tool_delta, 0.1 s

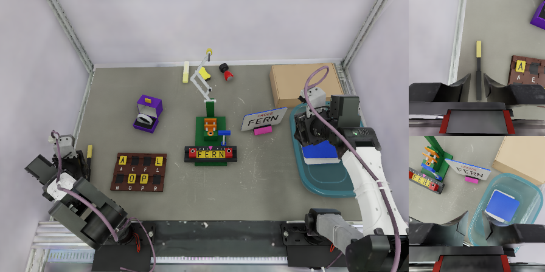R 277 760 437, -30 71 64, 90 0 43, 39. L -475 900 392, -12 63 77, 99 2 13, 35. Camera 959, -3 87 49, 100 4 0

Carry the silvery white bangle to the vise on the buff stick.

R500500500500500500501 L495503502498499499501
